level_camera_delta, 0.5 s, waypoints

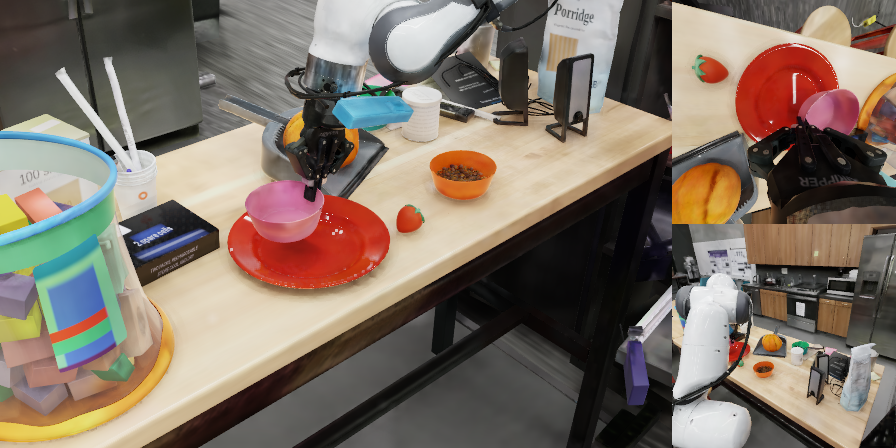R -36 622 1034, -18 97 -18, -70 -26 -67, 4. Camera 721, 0 55 84, 100 0 0

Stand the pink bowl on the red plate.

R527553530501482499496
